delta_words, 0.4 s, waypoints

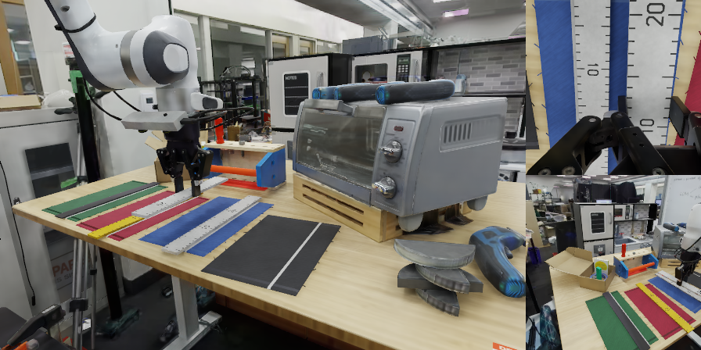R -178 226 699, -2 100 -1, -88 -1 47, 40. Camera 305, -1 28 96, 100 5 0

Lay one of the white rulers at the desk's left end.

R left 144 up 15 away 113 tipaway 1 cw 3 tipright 1 close 40
